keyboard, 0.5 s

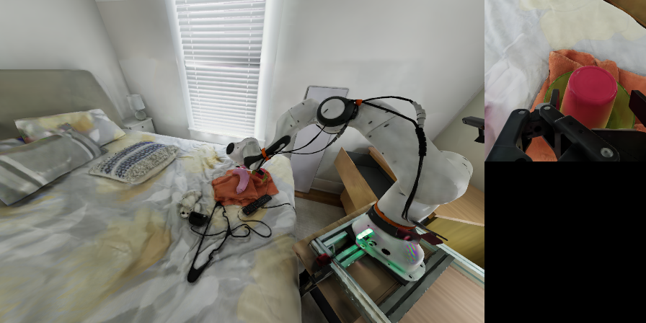R 143 613 797, 58 72 38, 53 3 -85, 81. Camera 693, 2 56 83, 100 -3 0

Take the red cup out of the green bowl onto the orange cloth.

> d6 f8 w4
